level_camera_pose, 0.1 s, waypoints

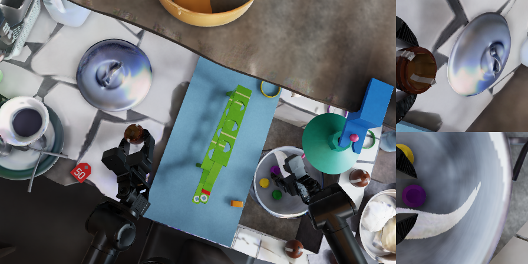R 466 1327 31, -19 93 32, 86 0 50, 47. L -54 1134 137, 1 60 80, 88 -39 29, 60. Camera 1380, 12 98 13, 99 -12 0
R616832258481593532586500550047 L486784284501560580588461529060

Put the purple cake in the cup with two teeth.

R616833258481593533586499551047 L486784284501560580587460529019
